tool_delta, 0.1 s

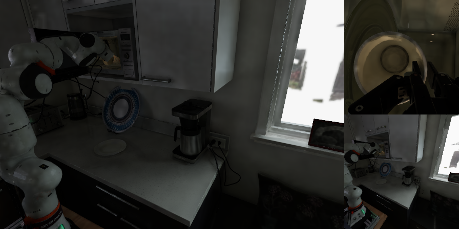R -420 48 1283, -4 20 98, 1 -98 20, 16. Camera 710, -1 36 93, 100 2 0

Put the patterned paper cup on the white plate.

R497499499501500500499
